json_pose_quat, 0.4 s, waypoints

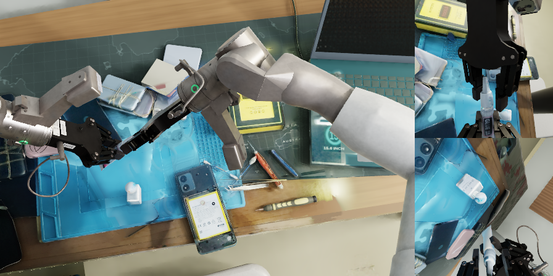R 433 25 146, -13 81 -57, -57 41 71, 34. L 432 57 129, -19 -68 -71, -97 2 25, 15. Camera 136 -36 969, 31 -8 -95, -25 -97 0
{"right": {"position": [0.433, 0.025, 0.146], "rotation": [0.082, -0.298, 0.836, 0.454], "gripper": 0.034}, "left": {"position": [0.432, 0.057, 0.129], "rotation": [0.343, 0.679, -0.625, 0.173], "gripper": 0.015}}

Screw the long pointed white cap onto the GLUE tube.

{"right": {"position": [0.437, 0.024, 0.147], "rotation": [0.078, -0.304, 0.839, 0.444]}, "left": {"rotation": [0.342, 0.680, -0.625, 0.172], "gripper": 0.000}}
